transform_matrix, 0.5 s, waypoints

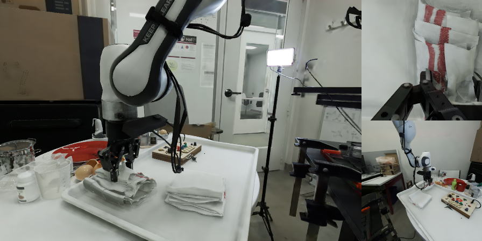R 666 138 55, 2 -1 -100, 5 100 -1, 48. Camera 329 489 303, 40 -90 -18, -91 -41 2
matrix: -0.999 0.048 0.023 0.666 0.047 0.999 -0.015 0.138 -0.023 -0.014 -1.000 0.055; gripper: 0.048

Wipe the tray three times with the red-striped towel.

matrix: -0.997 0.079 0.003 0.662 0.079 0.997 0.002 0.060 -0.003 0.002 -1.000 0.049; gripper: 0.008
